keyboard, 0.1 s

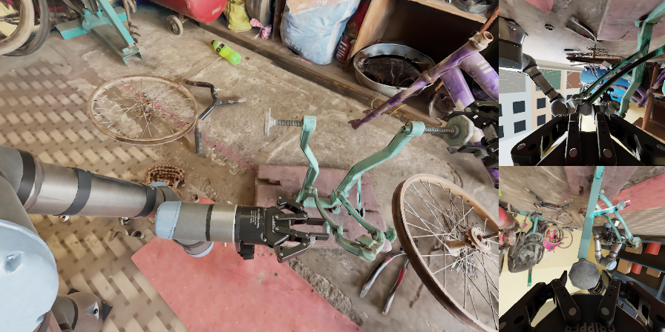R 416 345 322, -100 0 7, -7 19 -98, 76. L 140 449 158, 100 1 -6, 6 8 99, 28. Camera 751, -1 82 57, 100 1 0

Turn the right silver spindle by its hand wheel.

L> k10 j1 x18
